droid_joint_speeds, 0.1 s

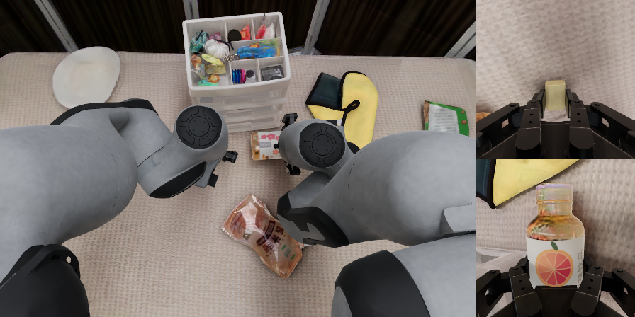R joints 17 30 -11 -133 -31 187 81, 582 -144 35, 40 3 -92, -91 -6 -40, 58. L joints -15 31 -3 -125 36 167 104, 564 42 31, 27 2 -96, 33 94 11, 25. Camera 236 -24 834, 36 0 -93, 0 -100 0

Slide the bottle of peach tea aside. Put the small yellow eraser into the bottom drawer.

[-0.22, -0.03, 0.14, -0.04, -0.05, 0.02, -0.15, 0.79, 0.17, -0.36, -0.11, -0.28, -0.33, 0.03, -0.14, 1.00]
